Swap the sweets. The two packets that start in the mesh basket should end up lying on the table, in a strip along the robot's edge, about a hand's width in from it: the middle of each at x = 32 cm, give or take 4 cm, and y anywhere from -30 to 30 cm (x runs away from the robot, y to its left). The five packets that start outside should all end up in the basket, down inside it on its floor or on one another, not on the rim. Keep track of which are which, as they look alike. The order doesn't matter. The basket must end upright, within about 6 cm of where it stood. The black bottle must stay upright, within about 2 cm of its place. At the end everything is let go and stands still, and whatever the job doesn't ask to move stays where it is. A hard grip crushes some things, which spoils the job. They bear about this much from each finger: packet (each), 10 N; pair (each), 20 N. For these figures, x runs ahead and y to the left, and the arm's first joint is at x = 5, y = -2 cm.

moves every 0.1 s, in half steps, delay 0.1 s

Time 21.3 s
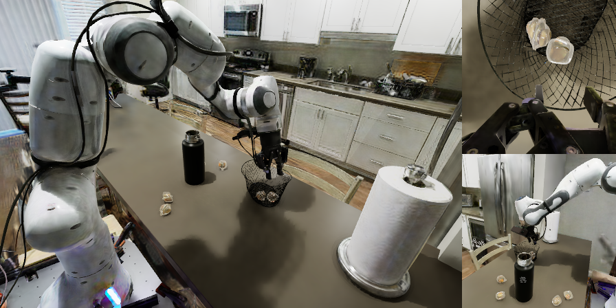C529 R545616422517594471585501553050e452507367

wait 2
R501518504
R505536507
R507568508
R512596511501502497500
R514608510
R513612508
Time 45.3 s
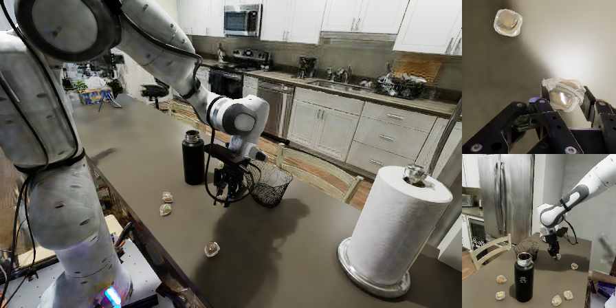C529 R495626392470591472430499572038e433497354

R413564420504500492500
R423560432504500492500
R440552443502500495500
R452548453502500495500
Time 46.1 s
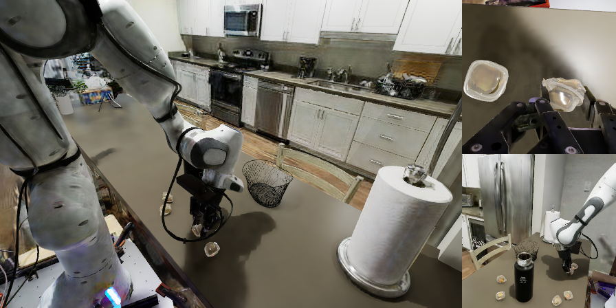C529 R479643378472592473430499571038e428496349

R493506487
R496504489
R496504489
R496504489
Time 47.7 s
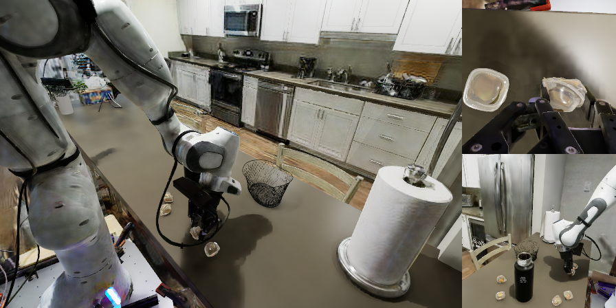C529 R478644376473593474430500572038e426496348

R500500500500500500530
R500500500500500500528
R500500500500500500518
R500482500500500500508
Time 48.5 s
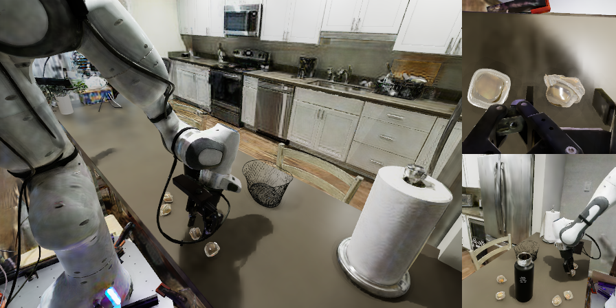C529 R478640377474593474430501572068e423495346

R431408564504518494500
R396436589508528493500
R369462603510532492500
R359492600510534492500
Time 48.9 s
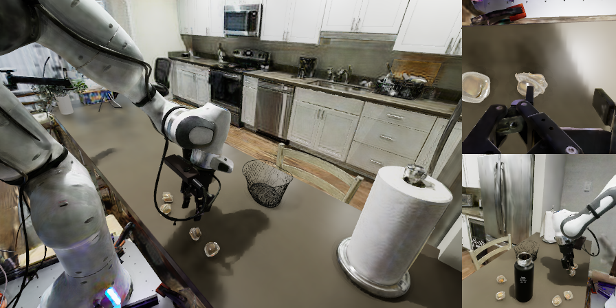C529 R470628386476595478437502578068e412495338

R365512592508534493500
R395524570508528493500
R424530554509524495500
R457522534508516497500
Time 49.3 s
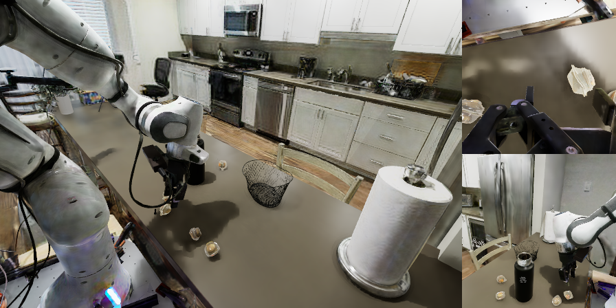C529 R451629399477596484449502586068e405496333

R478512521506510500500
R491504516504506501500
R495500515505504502500
R495500515505504502500
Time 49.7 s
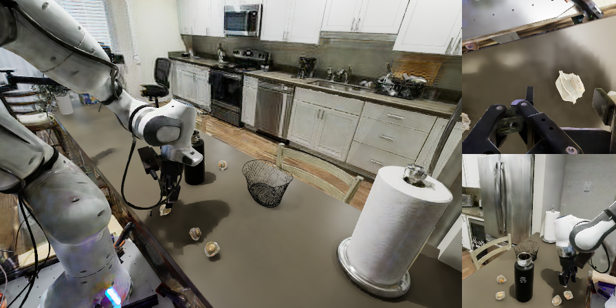C529 R448631401478597486453502588068e404497333

R494500513
R495500510
R496500506
R499502503
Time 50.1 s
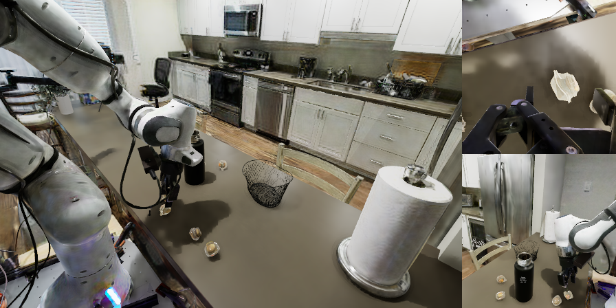C529 R447631402477597488454500589068e404497333

hold
hold
hold
hold
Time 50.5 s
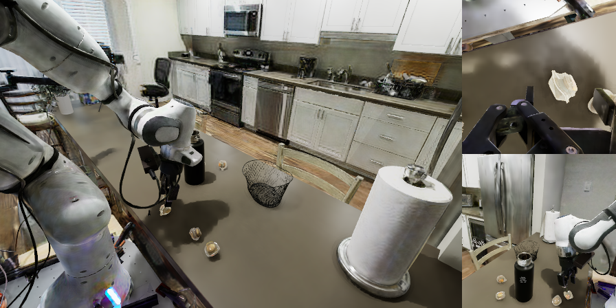C529 R447631402477597489455500589068e404497333

hold
hold
hold
hold
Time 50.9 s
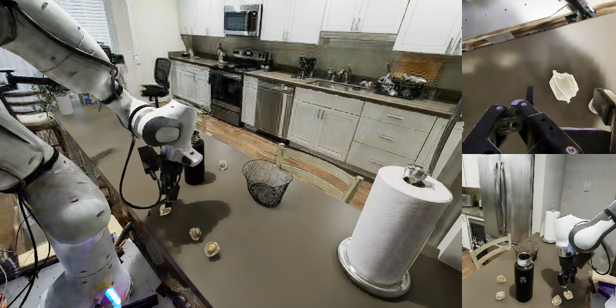C529 R447631402477597489454500589068e404497333

R494518506498504501500
R489538510498506501500
R487558511498506501500
R488572508496506501500
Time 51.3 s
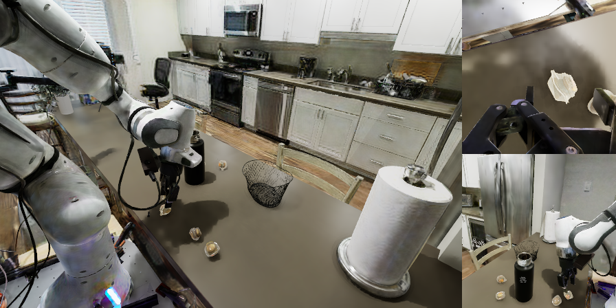C529 R447633403477597490455499589068e405496335

R489568506496506501500
R491560505496504501500
R491540505
R492524507
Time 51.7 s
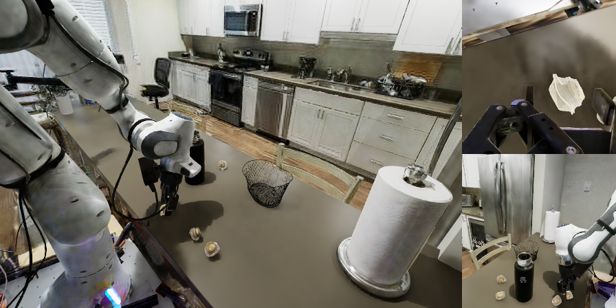C529 R446642403477597490456499590068e410495341

R492512507
R494506508
R494504508
R494504508
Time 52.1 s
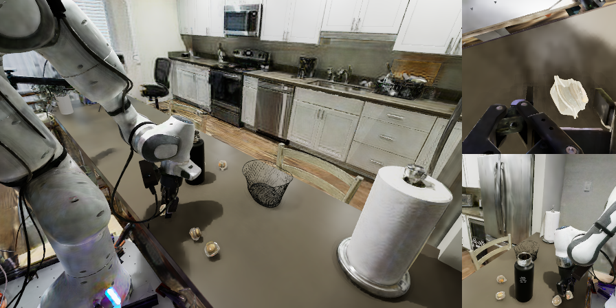C529 R446644403477597490456500590068e412495343

R494504508
R496502506
R499500504
R501500504
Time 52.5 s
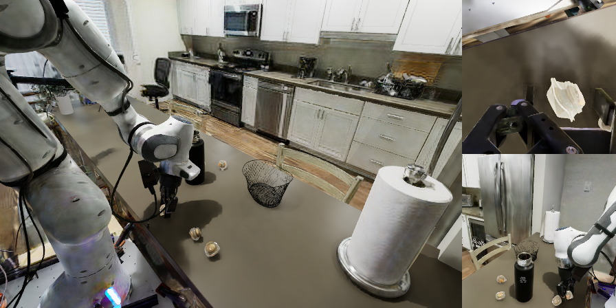C529 R445644403477597489456500590068e412495344

hold
hold
hold
hold
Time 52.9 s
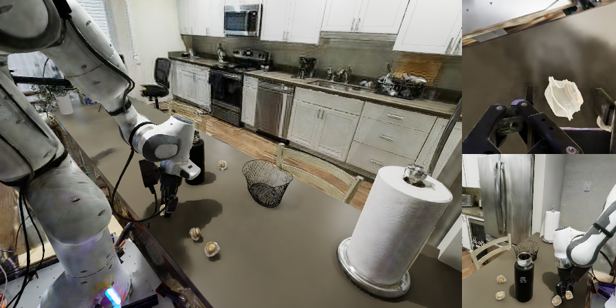C529 R445645404477597489457500590068e413495344

hold
hold
R499498498500500500466
R499498498500500500466
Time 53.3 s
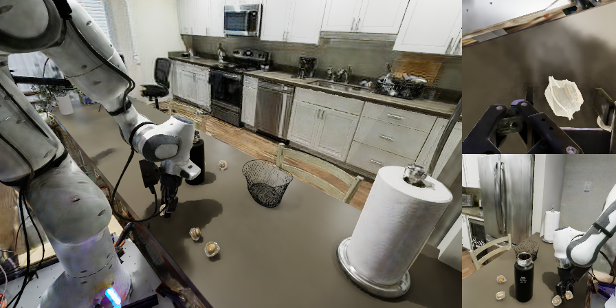C529 R445645404477597489457500590067e413495344

R501498497500500500469
R499498498500500500480
R499498498500500500490
hold
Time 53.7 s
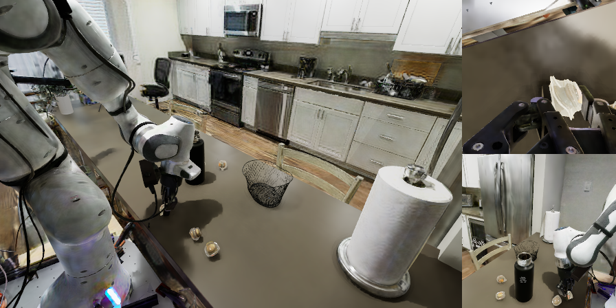C529 R445645404477597489457500590035e413495344

R504480501
R509464501
R528436507499500498500
R548412511501500496500
R556412510500498494500
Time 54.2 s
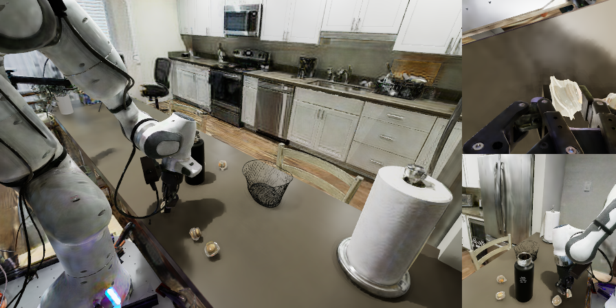C529 R447641406476597490458499591035e412495343

R556420504500500494500
R537448496
R521470488
R510486486
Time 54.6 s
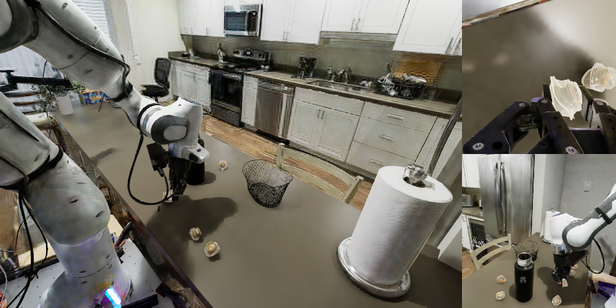C529 R453631409479597492458498591035e408496338

R507492485
R507492485
R507492485
R507492489
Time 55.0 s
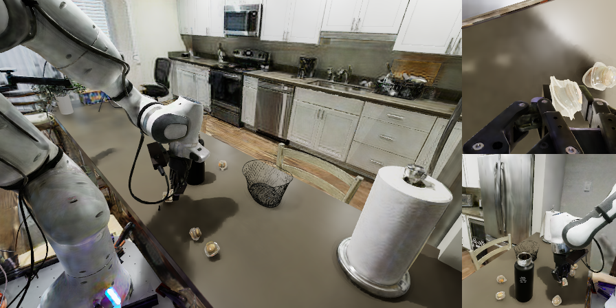C529 R454630408479597492458499591035e408496338

R504494492
R501496497
hold
hold
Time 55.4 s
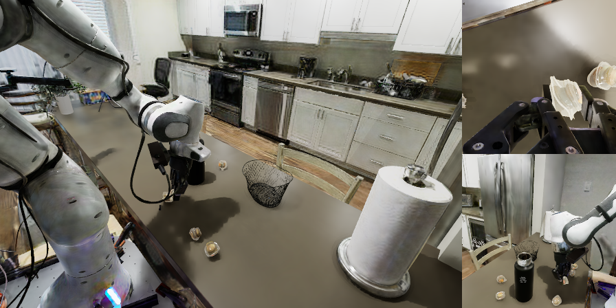C529 R455629407479597490458500591035e407496337

hold
hold
hold
hold
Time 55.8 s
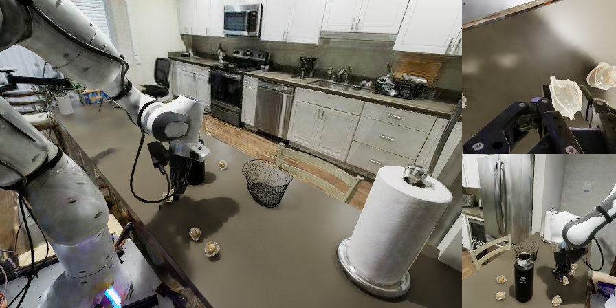C529 R455629407479597490458500591035e407496337

hold
R512484504
R522464507501500497500
R567442523504500494500
R608426536505500490500
R653424550508500487500
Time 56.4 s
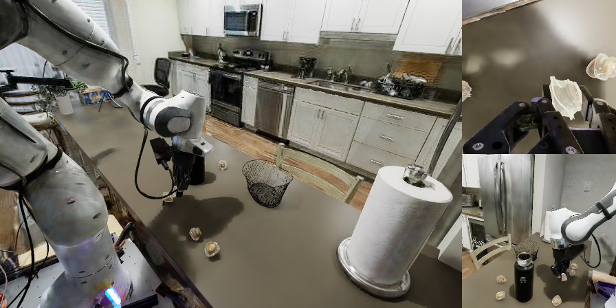C529 R460624408482598491458501591035e407496337

R679432558508498487500
R697452567507498489500
R707472572507496489500
R716492577505496490500
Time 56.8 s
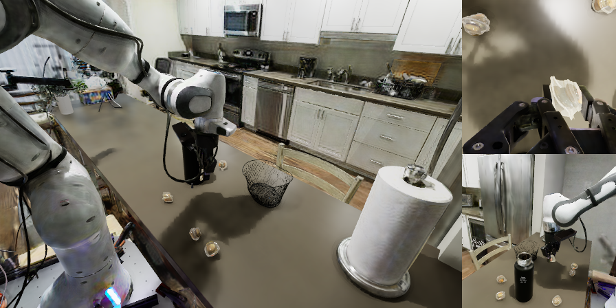C529 R484611415493600496459501591035e412495341

R723506581507494489500
R730526587508494487500
R733540590509494484500
R721564586507494485500
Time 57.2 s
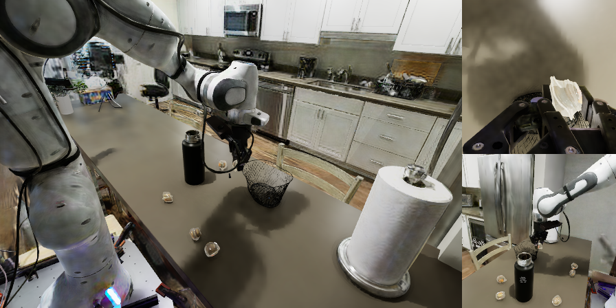C529 R514607424500600499460501592035e429497353

R707584582507494485500
R666610569507492489500
R630628556506492492500
R584636541502492495500
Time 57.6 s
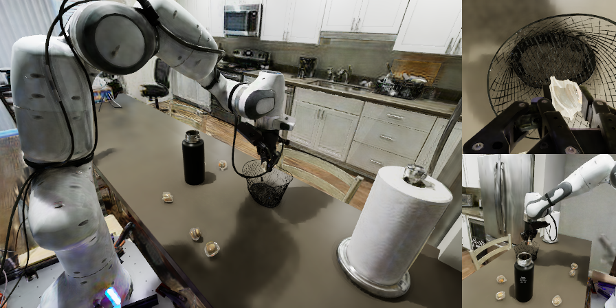C529 R541615433507600503460500592035e447504364

R552634528501494496500
R533620520501494496500
R522606515501494496500
R519586512501494496500
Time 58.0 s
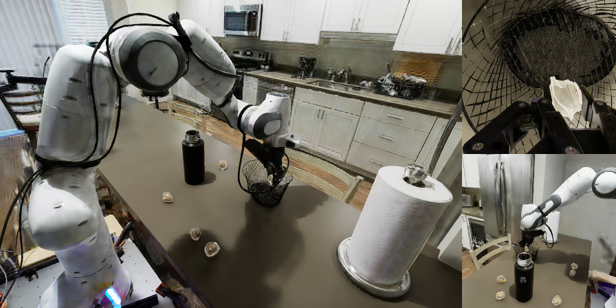C529 R547632436508600504460500591035e457511371

R517572511501494496500
R516552509501494496500
R513538508501496496500
R513528506501496496500
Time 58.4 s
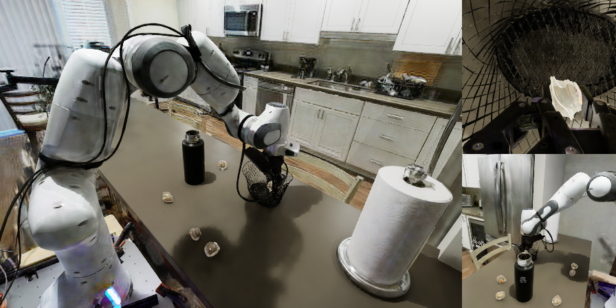C529 R548639436507600504459500591035e460515373

R513524506501496496500
R513524506501496496500
R511524507501496496500
R508524506
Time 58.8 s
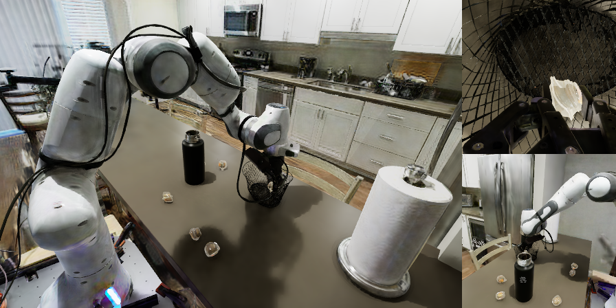C529 R548640437508600504459500591035e461515373

R506518504
R503510503
hold
R502496499
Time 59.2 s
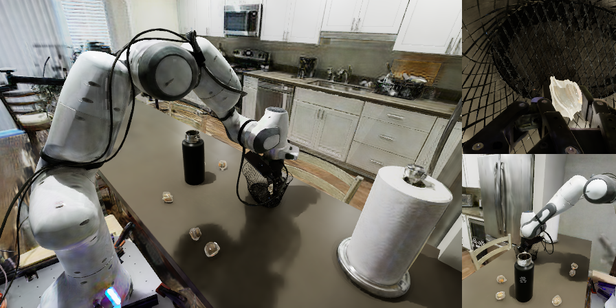C529 R549643437509599504458500591035e462517375

R499494498
R497496499
R497496499
R495496498
R495496498
R495498498
R495498498
R495498498
R495498498
R495498498
R495498498
R495498498
R495498498
R495498498
R495498498501500502523
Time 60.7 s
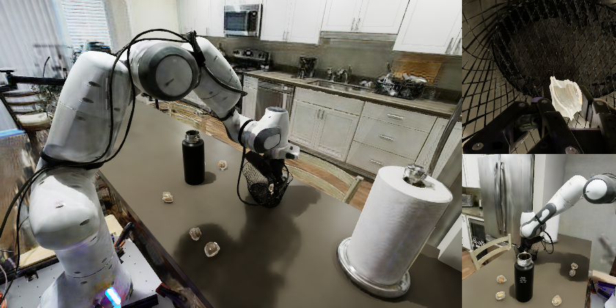C529 R550643437510599504457500591035e462517375

R497498499501500502523
R497498499501500502520
R498498501501500502510
R497480499
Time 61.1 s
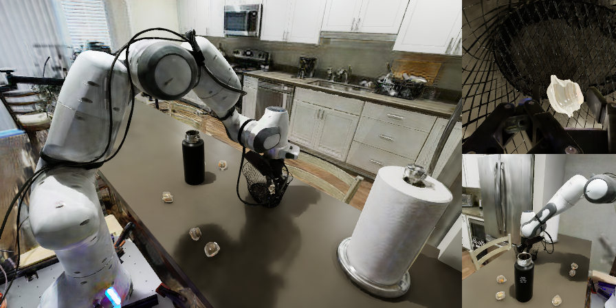C529 R549642437510599504457500591057e461516374

R497460499
R497426503
R496400506
R483380529
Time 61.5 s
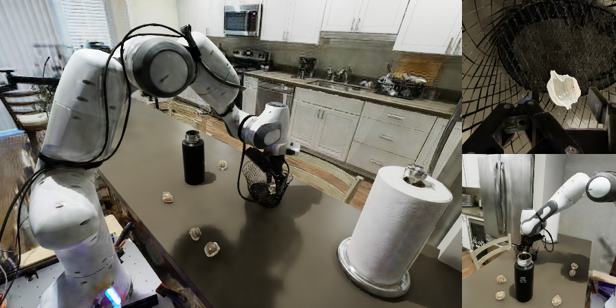C529 R549637437510599504458501591057e459514373

R472372552
R446378582501506502500
R426388602499510504500
R404410614499514504500
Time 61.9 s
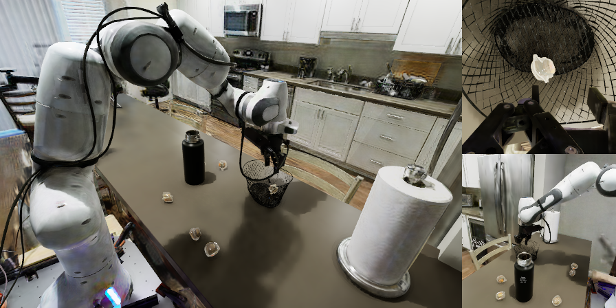C529 R544618443509599504457500590057e452509370

R393428618499516504500
R386450616499518504500
R383464613498520505500
R379480608498520505500
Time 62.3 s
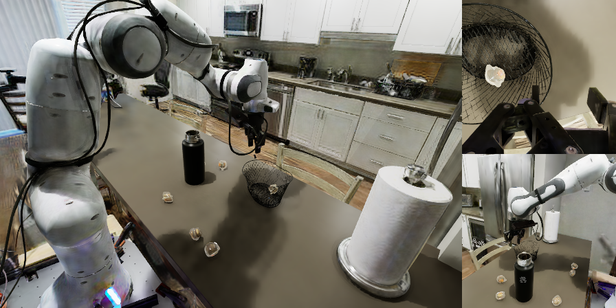C529 R526607461507600504462499592057e445506372

R377490609497522503500
R374502606497522503500
R371510604495522504500
R372524602494520502500
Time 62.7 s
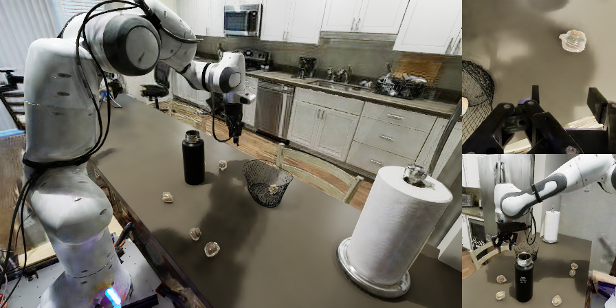C529 R504604476504600504469498595057e440506376

R375536603494520502500
R376552600496520501500
R376562599496520501500
R378578593496520501500
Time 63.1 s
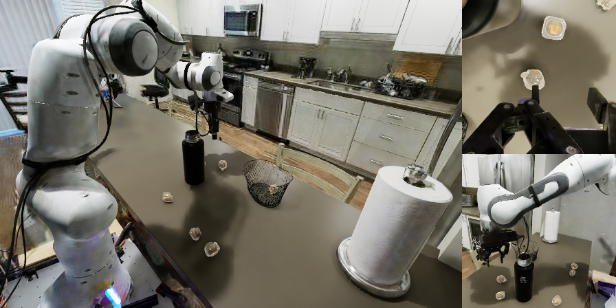C529 R481608489501600502476499597057e437507381

R381588590496520501500
R392600580500516500500
R404610572502514499500
R434602553503512497500
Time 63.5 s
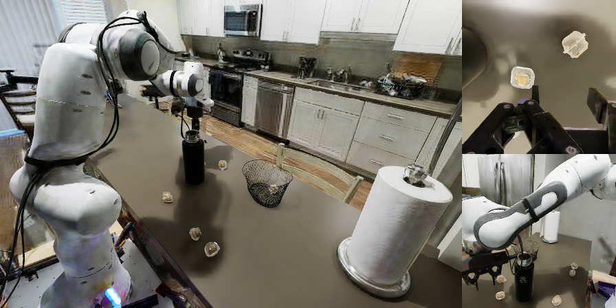C529 R460619497499600499483501598057e434511388

R456592539503510497500
R482562527503508497500
R499538522503506497500
R507520521505506496500
